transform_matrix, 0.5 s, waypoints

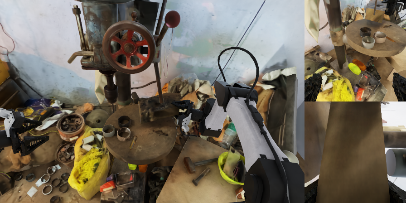R 520 -204 82, 54 84 -5, 3 3 100, 61. L 361 335 132, 55 -78 -31, -82 -58 1, 94. Camera -80 -4 623, 77 -12 -63, -11 -99 6
right matrix: -0.841 0.033 0.541 0.520 0.542 0.035 0.840 -0.204 0.009 0.999 -0.047 0.082; gripper: 0.061
left matrix: 0.191 -0.816 0.546 0.361 -0.245 -0.578 -0.778 0.335 0.951 0.015 -0.310 0.132; gripper: 0.094

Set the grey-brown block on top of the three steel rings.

right matrix: -0.964 0.040 0.263 0.482 0.265 0.046 0.963 -0.046 0.026 0.998 -0.055 0.076; gripper: 0.043
left matrix: 0.191 -0.817 0.544 0.361 -0.245 -0.576 -0.780 0.335 0.951 0.015 -0.310 0.131
